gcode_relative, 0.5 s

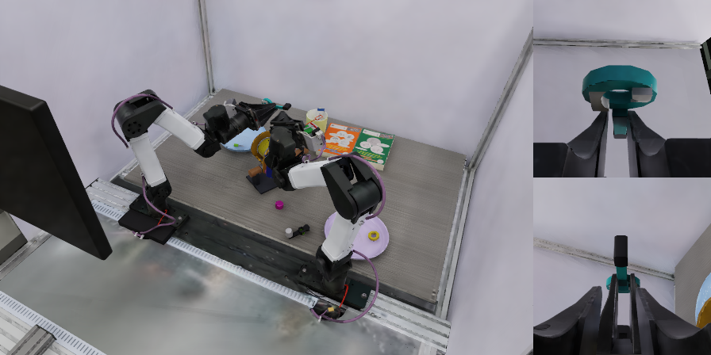R 297 -8 306, 99 10 13, 15 -24 -96, 25. L 351 65 292, 90 -37 22, -12 26 96, 10. Camera -623 -412 1006, 65 33 -69, 45 -89 0

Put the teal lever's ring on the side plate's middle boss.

T1 G91 G1 X0.4 Y0.1 Z0.4 A-0.2 B-0.2 C0.4 S24.0
T2 G91 G1 X0.5 Y-0.3 Z0.0 A0.0 B0.0 C0.0 S0.0
